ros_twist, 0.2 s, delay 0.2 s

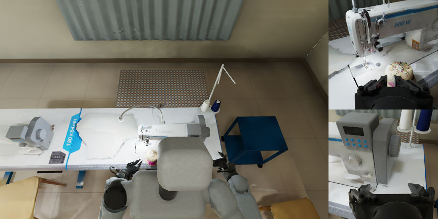R 286 -334 177, 76 21 -62, 26 -96 -1, 89. L 264 163 126, 70 -46 -54, -55 -84 0, 16. Camera -116 31 1414, 53 -3 -85, -2 -100 2

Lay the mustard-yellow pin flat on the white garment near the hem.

right_twist: {linear: {x: 0.000, y: 0.000, z: 0.000}, angular: {x: 0.00, y: 0.00, z: 0.00}}
right_gripper: {position: 0.089}
left_twist: {linear: {x: 0.003, y: -0.082, z: -0.035}, angular: {x: -0.03, y: -0.01, z: -0.08}}
left_gripper: {position: 0.015}
